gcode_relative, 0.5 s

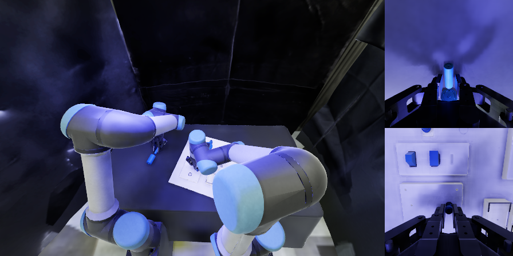R 340 6 51, 0 0 -100, -33 -94 0, 11. L 487 268 25, -45 16 -88, -33 -94 0, 21. Camera -120 5 932, 65 3 -76, 2 -100 -2

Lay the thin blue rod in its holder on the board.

T1 G91 G1 X0.4 Y0.4 Z-4.8 A0.0 B0.0 C0.0 S25.4
T2 G91 G1 X-0.6 Y0.0 Z3.1 A0.0 B0.2 C0.0 S0.0
